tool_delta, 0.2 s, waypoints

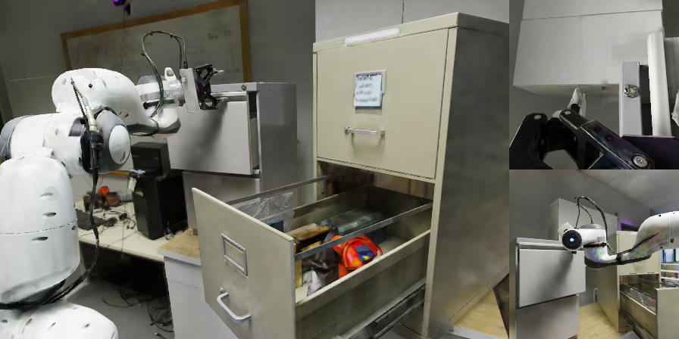R -101 -36 1144, 86 -12 49, 6 99 14, 80. Camera 642, -1 24 97, 100 5 0

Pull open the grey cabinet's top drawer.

R521464467509501504500
